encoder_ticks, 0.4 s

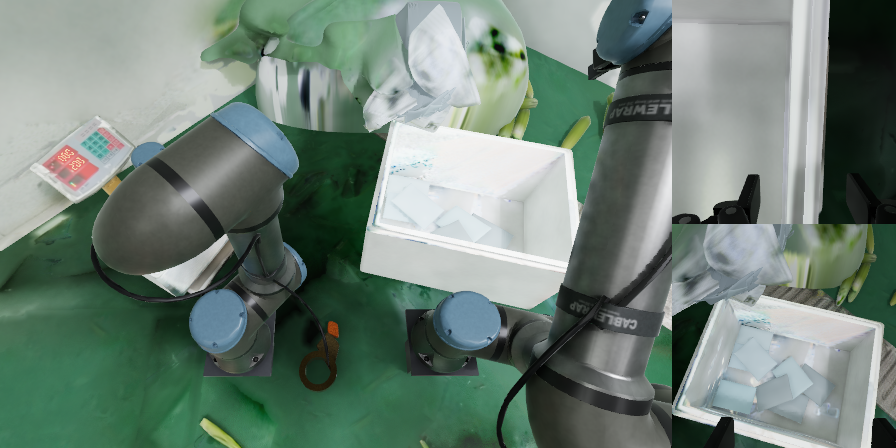R joints -103 -60 -84 -99 96 -13, 286 -425 826, 47 -1 -88, 1 -100 1, 88. L joints -41 -87 -143 -39 90 77, 321 414 282, 3 -1 -100, -46 -89 0, 60. Camera -194 17 1204, 49 -1 -87, 0 -100 0
872,1360,1088,921,3144,1902,88,1582,1056,420,1606,3073,2919,60

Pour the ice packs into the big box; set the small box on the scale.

872,1360,1088,921,3144,1902,88,1582,1172,474,1442,3073,2919,60
